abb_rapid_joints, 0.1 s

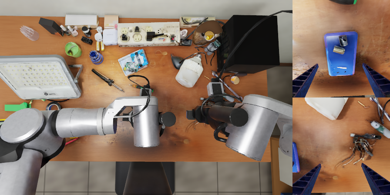R joints -49 -72 54 -129 -65 82 -21, 284 -230 122, 14 0 -99, 0 -100 0, 95. L joints -63 24 -71 -99 58 90 6, 255 -4 49, 0 0 -100, -7 -100 0, 103. Camera 295 -1 713, 7 -1 -100, 1 -100 1
T_ROB_R: MoveAbsJ [-48.9,-71.6,53.9,-129.5,-65.0,82.0,-21.1], vmax, fine, tool0;
T_ROB_R: g_MoveTo 95.2;
T_ROB_L: MoveAbsJ [-63.4,23.9,-70.7,-99.4,58.4,89.8,6.4], vmax, fine, tool0;
T_ROB_L: g_MoveTo 103.4;

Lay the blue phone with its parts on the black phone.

T_ROB_R: g_MoveTo 95.9;
T_ROB_L: MoveAbsJ [-62.9,23.3,-71.5,-98.2,57.6,88.9,6.6], vmax, fine, tool0;
